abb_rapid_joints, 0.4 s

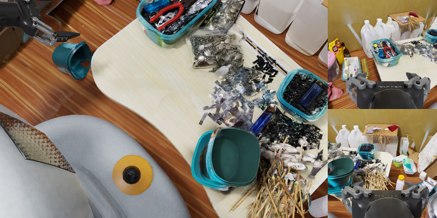R joints -119 75 71 135 20 -33 -37, 300 -330 169, 78 22 -58, 26 -97 -2, 102. L joints 113 -80 -72 -136 -13 35 44, 307 321 167, 78 -23 -58, -28 -96 0, 102. Camera 126 -188 930, 23 26 -94, 75 -67 0
T_ROB_R: MoveAbsJ [-119.4,74.9,71.4,135.2,20.4,-32.5,-37.0], vmax, fine, tool0;
T_ROB_R: g_MoveTo 101.8;
T_ROB_L: MoveAbsJ [113.4,-79.7,-72.1,-136.3,-12.8,35.1,44.5], vmax, fine, tool0;
T_ROB_L: g_MoveTo 101.8;

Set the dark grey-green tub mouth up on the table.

T_ROB_R: MoveAbsJ [-117.7,62.6,70.0,132.0,21.3,-32.4,-42.1], vmax, fine, tool0;
T_ROB_R: g_MoveTo 51.6;
